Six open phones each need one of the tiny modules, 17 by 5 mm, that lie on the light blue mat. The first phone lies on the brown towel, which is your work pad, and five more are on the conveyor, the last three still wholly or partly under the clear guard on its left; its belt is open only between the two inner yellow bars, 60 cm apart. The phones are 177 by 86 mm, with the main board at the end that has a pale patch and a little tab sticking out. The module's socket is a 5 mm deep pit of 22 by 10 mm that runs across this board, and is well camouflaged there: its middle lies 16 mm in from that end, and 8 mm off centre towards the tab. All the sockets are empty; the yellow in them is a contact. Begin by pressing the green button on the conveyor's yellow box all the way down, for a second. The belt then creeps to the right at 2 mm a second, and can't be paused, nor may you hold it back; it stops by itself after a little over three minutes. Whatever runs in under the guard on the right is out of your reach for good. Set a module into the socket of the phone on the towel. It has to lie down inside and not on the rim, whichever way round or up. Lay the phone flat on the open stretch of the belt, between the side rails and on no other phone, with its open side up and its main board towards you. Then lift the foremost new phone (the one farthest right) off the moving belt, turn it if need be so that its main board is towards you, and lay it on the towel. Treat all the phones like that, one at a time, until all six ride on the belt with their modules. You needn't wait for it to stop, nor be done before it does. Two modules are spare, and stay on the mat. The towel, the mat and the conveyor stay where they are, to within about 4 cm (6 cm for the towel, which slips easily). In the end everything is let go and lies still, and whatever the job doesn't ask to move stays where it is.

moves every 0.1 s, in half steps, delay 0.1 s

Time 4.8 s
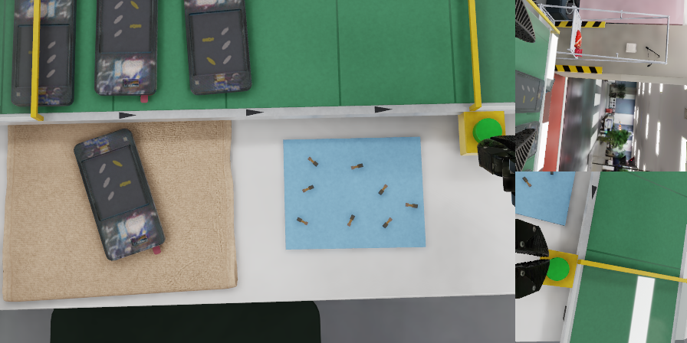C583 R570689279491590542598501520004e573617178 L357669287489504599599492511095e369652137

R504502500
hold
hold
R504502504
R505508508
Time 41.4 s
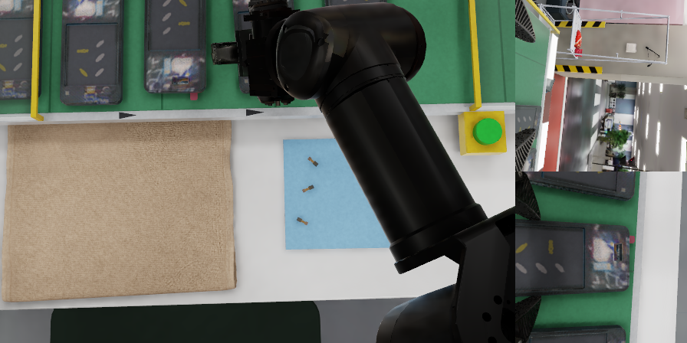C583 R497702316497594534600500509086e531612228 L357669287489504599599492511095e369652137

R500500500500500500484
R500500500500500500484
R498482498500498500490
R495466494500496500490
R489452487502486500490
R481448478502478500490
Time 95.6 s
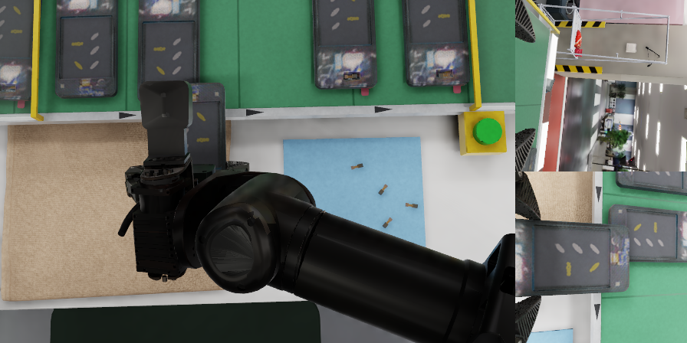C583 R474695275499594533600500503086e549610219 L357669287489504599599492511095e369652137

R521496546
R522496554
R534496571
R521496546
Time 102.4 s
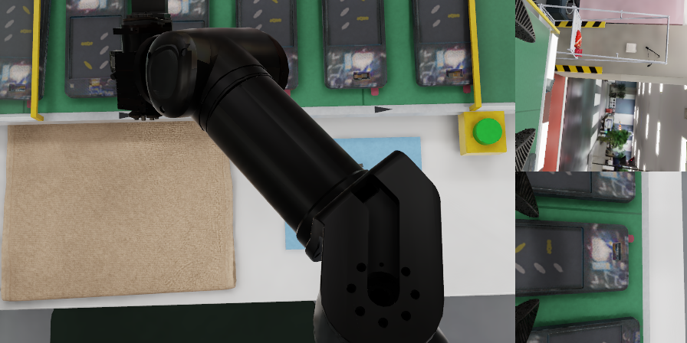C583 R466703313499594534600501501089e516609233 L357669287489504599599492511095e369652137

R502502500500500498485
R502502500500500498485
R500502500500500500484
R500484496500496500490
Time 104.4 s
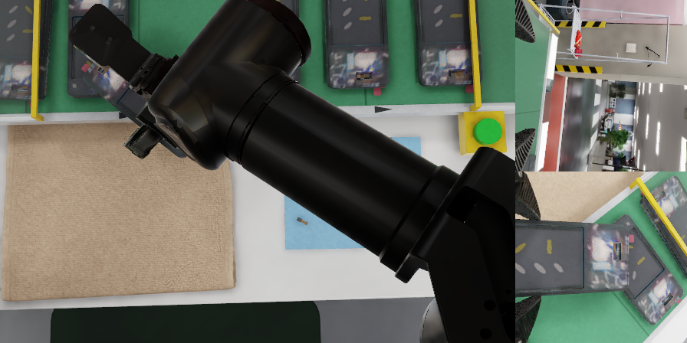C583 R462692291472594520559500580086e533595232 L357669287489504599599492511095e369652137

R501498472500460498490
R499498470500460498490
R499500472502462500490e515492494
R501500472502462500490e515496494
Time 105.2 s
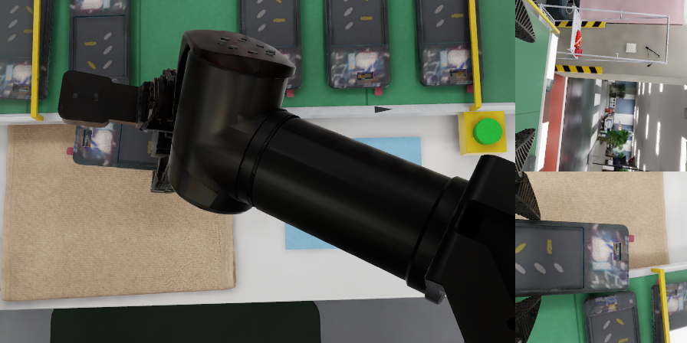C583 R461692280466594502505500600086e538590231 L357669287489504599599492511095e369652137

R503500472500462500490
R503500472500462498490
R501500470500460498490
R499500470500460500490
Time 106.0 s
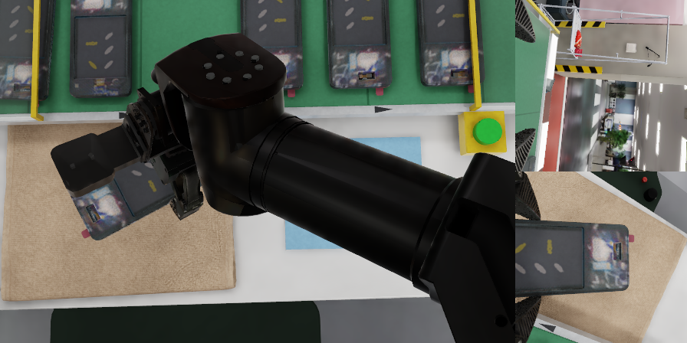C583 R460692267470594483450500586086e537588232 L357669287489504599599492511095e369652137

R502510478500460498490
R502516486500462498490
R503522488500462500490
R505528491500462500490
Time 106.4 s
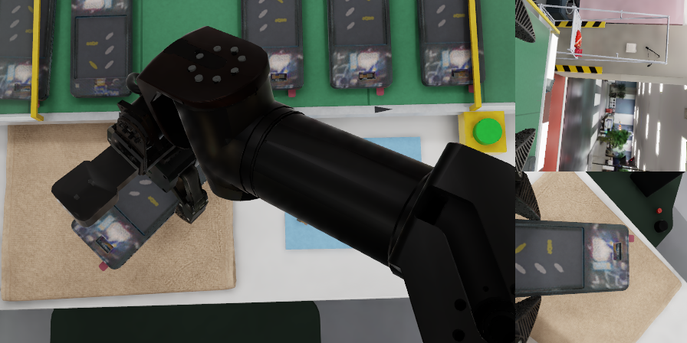C583 R459694263476594475427500568086e533590233 L357669287489504599599492511095e369652137

R505530491500462498490
R503530494500462498490
R503528494500462498490e460538504
R505530493500462498490e458540503
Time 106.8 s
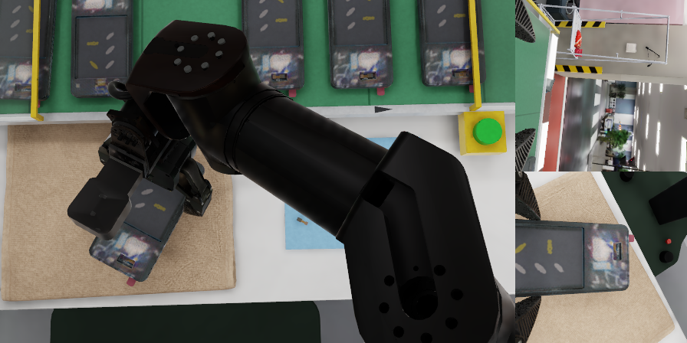C583 R460699261485594469410500544086e525595235 L357669287489504599599492511095e369652137

R499528494500462500490
R500528496500462500490
R502526496500466500490
R506518497500480498490
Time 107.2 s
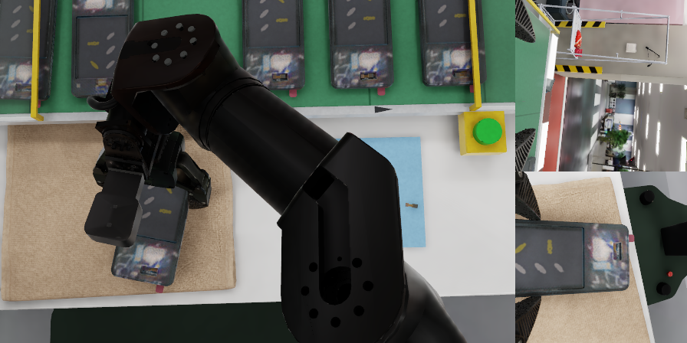C583 R459705259494594466401499516086e516602235 L357669287489504599599492511095e369652137

R506516499502486498490
R504516500502486498490e479526494
R500516498500486500490e473530491
R496510498498490502490
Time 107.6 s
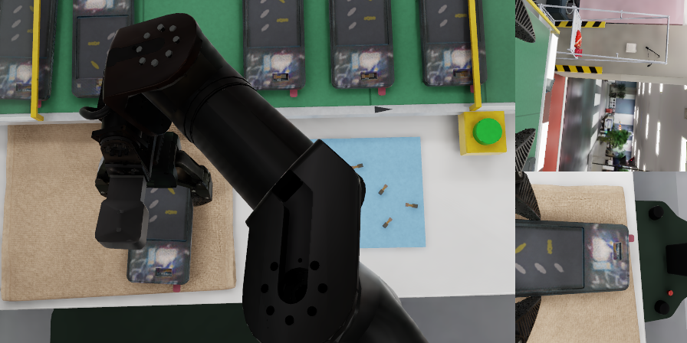C583 R460708258499594466400501504086e509606235 L357669287489504599599492511095e369652137

R500510500500492500490
R502514502502492500490
R502510500
R502504500500500498514
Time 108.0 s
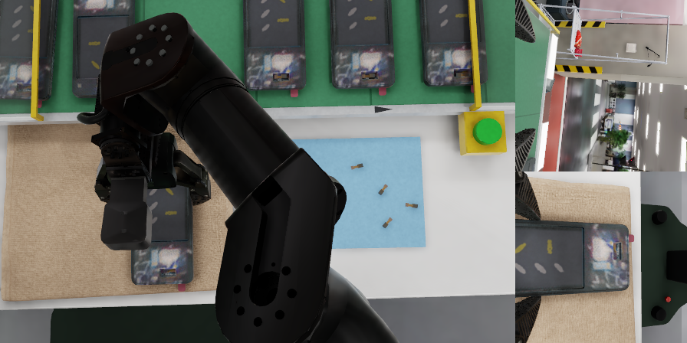C583 R460710258500594466400500498086e505609234 L357669287489504599599492511095e369652137

R502502500500500498509e498510496
R502502500500500500508
R498500500500500502505
R504500502
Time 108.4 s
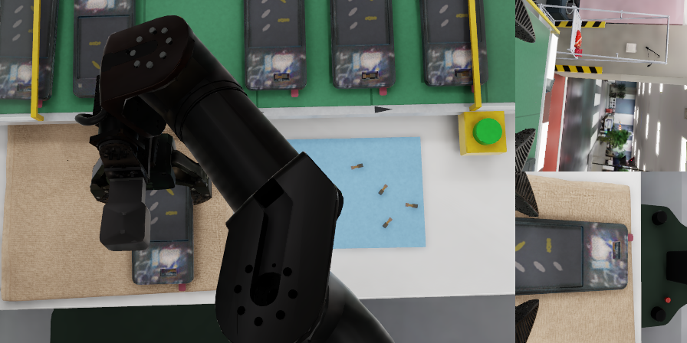C583 R460711258501594466400500498093e505611233 L357669287489504599599492511095e369652137

hold
hold
hold
hold
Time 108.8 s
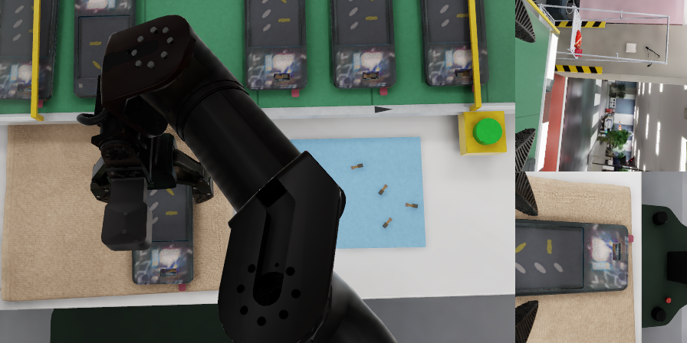C583 R460711258501594466400500498094e505610233 L357669287489504599599492511095e369652137

hold
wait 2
R506484501500504500500
R514470502500508500500
R529458509502516500500
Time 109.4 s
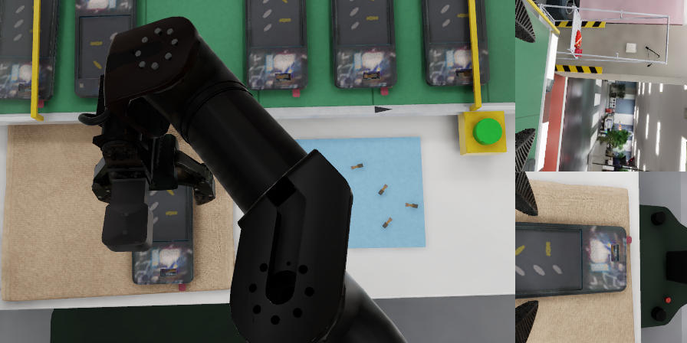C583 R461709258500594466400500500094e509609234 L357669287489504599599492511095e369652137

R541456509504524500500
R556460512504530500500
R560466511504532502500
R541478507502522502500e566490481
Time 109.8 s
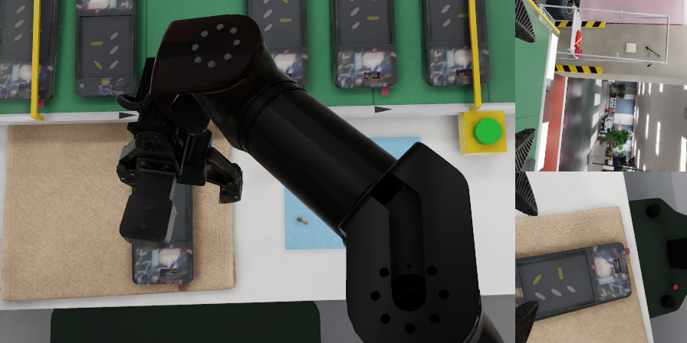C583 R471702261495595469402501519094e527602233 L357669287489504599599492511095e369652137

R541482507502524500495e562494477
R549484509504532500495
R543488507504522500495
R537490508504522502483
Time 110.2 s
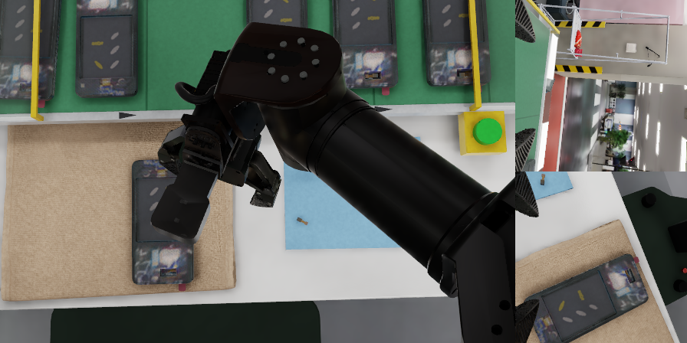C583 R482699263490596473408501538091e541600228 L357669287489504599599492511095e369652137

R550492513504532500485
R546494511502524500488
R539496508502522500478
R552498512504530500483
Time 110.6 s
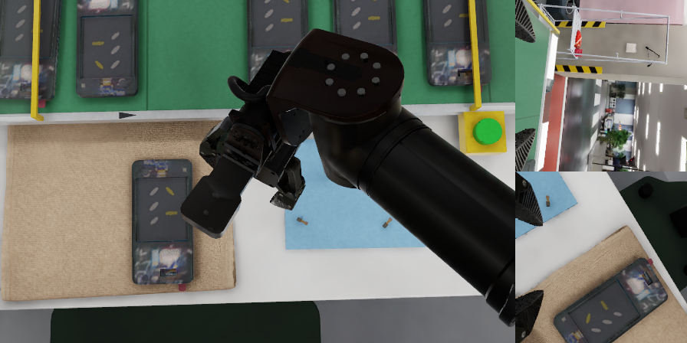C583 R491698265486596477416501554075e550598223 L357669287489504599599492511095e369652137

R544498511504522498487
R539496508502522498478
R552496512504532500482
R546498511504524500486e531504470
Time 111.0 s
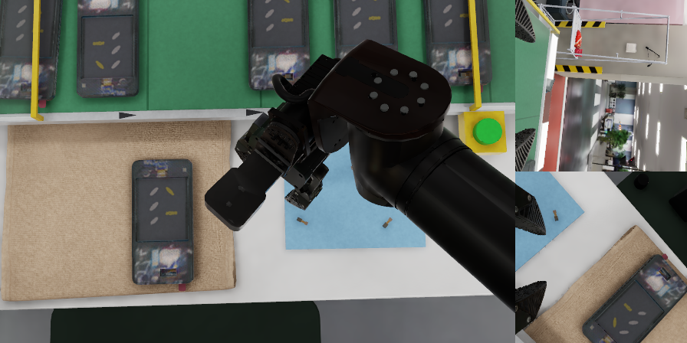C583 R500698267484597482428501569053e557596218 L357669287489504599599492511095e369652137

R541500509502522498481e523506473
R549504511502532498485
R543504509502524498489
R539510508502522498491
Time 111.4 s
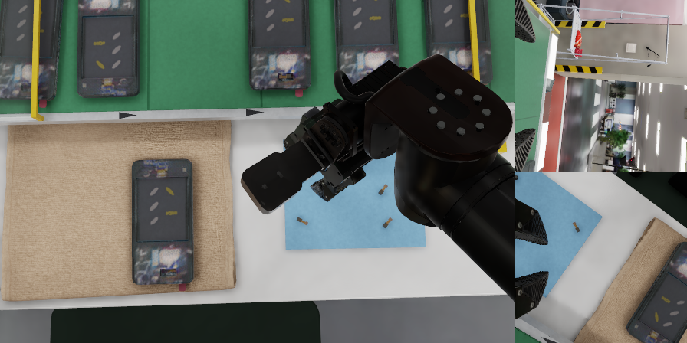C583 R511698270483598487443501582032e563596212 L357669287489504599599492511095e369652137

R546514511502528498494
R545514507502524498495
R535512508502518500500
R533512508502518500500
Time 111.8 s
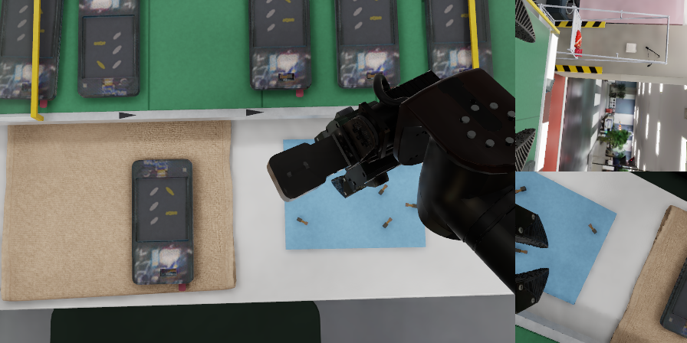C583 R519700271482598491457500590026e565597208 L357669287489504599599492511095e369652137

R533512508500518498500
R525510507500514498500
R519508506502510498500
R517506504502508500500
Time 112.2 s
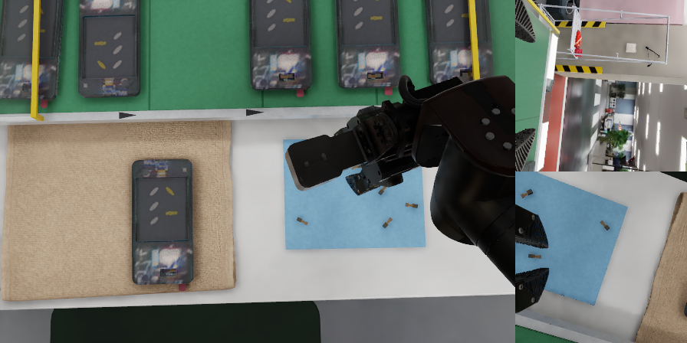C583 R525702272483598494467500594025e566597207 L357669287489504599599492511095e369652137

R512506503500508500500
R513506505500508500500
R515504506500508500500
R515504504500508500500
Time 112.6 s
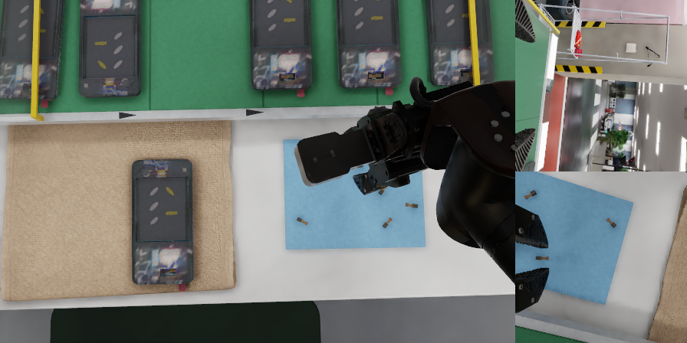C583 R528704273483598495472500596025e567597206 L357669287489504599599492511095e369652137

R511504505502506498500
R504502504
hold
hold
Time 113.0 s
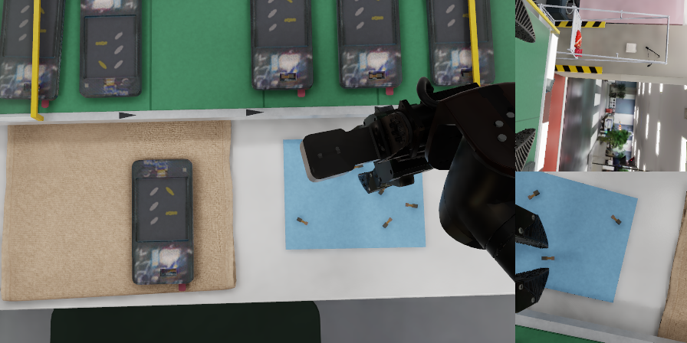C583 R530704273484599496475500597025e567597206 L357669287489504599599492511095e369652137

hold
R500508502500500500493
R500514500500500500493
R500512500500500500495
R500512500500500500493
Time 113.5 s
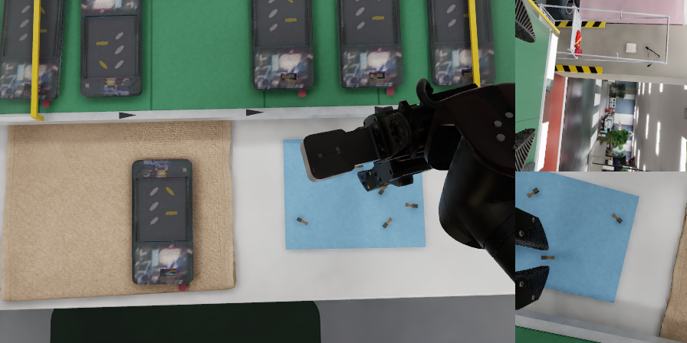C583 R530705274484599496475500597020e567598206 L357669287489504599599492511095e369652137

R500514500500500500494
R500514498
R500512500
R500510502
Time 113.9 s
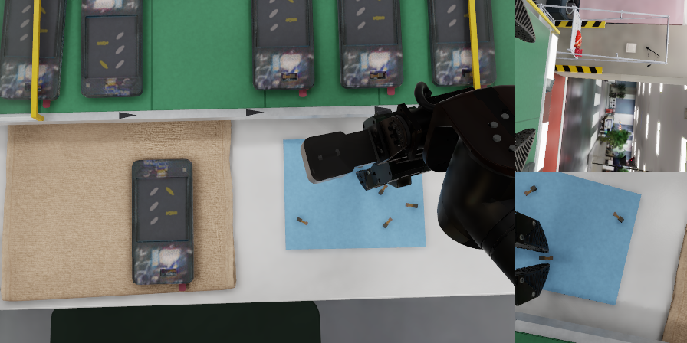C583 R530708274484599496475500597015e566599207 L357669287489504599599492511095e369652137

R500506500500500500485
R500504500500500500485
R498502500500500500491
hold
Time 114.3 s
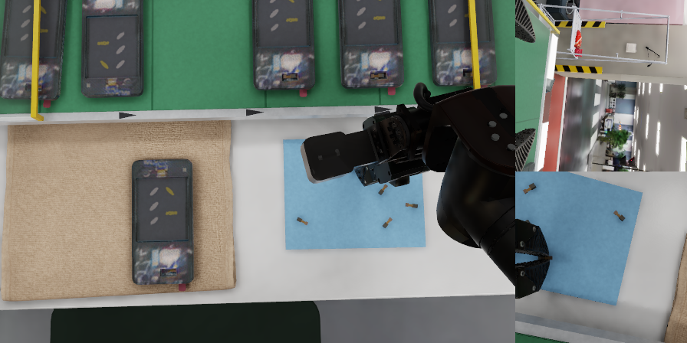C583 R530709274483599496475500597004e566599207 L357669287489504599599492511095e369652137

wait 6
R487486491498502502497
R474472485498502504497
R455464477499502506497
R447462472499504508497
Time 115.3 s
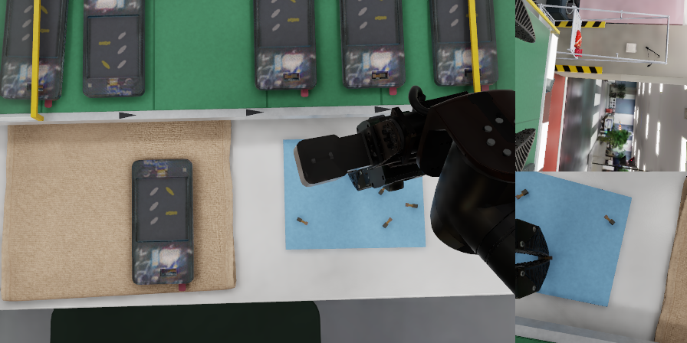C583 R526706271482598495477500597004e567598206 L357669287489504599599492511095e369652137

R444464470499504508497
R445472472501504506497
R438478469501504506497
R434480465499504506497
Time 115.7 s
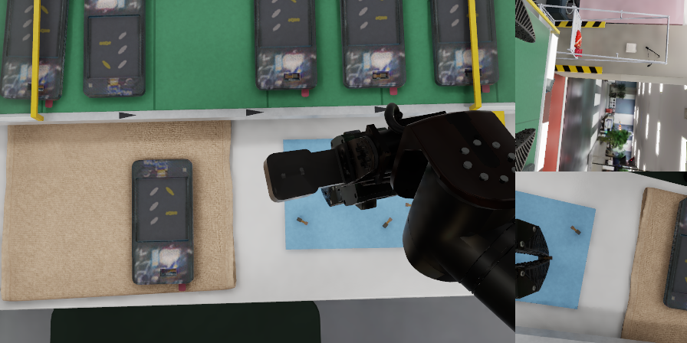C583 R515700265477597495481500598004e569596203 L357669287489504599599492511095e369652137

R457486477
R455490477500502502497
R444494470500506502497
R429494462
